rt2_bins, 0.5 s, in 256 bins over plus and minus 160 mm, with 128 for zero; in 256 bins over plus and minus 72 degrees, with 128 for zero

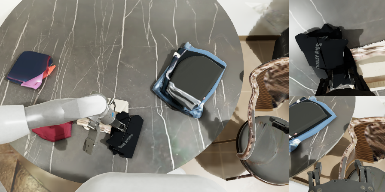R 356 -446 187, 75 29 -60, 35 -94 -1, 72. L 320 136 58, 0 -15 -99, 44 89 -14, 36. Camera 124 21 880, 38 2 -93, 5 -100 0

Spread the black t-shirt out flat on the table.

0 128 128 128 128 128 128 0 128 127 124 128 128 128 126
